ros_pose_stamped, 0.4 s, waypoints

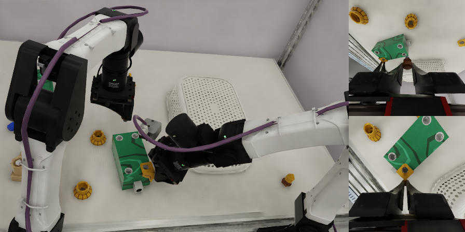R 170 38 58, 34 54 -77, 83 -55 -2, 8. L 311 118 139, -1 1 -100, 100 -9 -1, 26. Camera -249 190 731, 66 -24 -71, -15 -97 19
right_pose: {position: {x: 0.1700, y: 0.0379, z: 0.0585}, orientation: {x: -0.831, y: -0.443, z: -0.293, w: 0.166}}
right_gripper: {position: 0.0077}
left_pose: {position: {x: 0.3115, y: 0.1177, z: 0.1390}, orientation: {x: -0.738, y: -0.675, z: 0.002, w: 0.009}}
left_gripper: {position: 0.0265}

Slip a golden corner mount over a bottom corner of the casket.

right_pose: {position: {x: 0.1713, y: 0.0405, z: 0.0580}, orientation: {x: -0.836, y: -0.443, z: -0.285, w: 0.156}}
right_gripper: {position: 0.0405}
left_pose: {position: {x: 0.3119, y: 0.1174, z: 0.1388}, orientation: {x: -0.738, y: -0.675, z: 0.001, w: 0.006}}
left_gripper: {position: 0.0002}
